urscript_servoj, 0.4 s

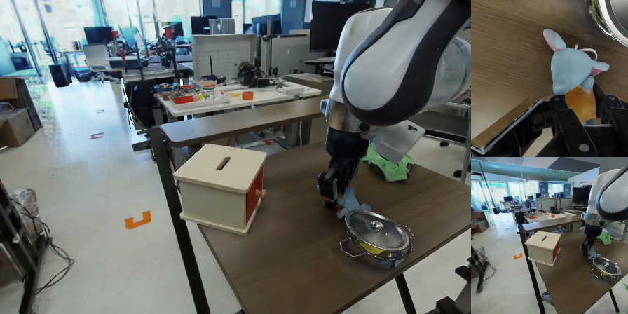R joints 11 47 0 -110 0 158 -14, 593 118 28, 1 0 -100, -42 91 0, 32. Camera 264 457 356, 84 -30 -46, -35 -94 -2
servoj([0.1985, 0.8214, -0.0062, -1.9237, 0.0006, 2.7647, -0.2434])
rq_move(164)

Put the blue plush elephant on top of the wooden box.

servoj([0.2201, 0.5567, -0.0035, -1.9855, -0.0057, 2.5460, -0.2154])
rq_move(255)
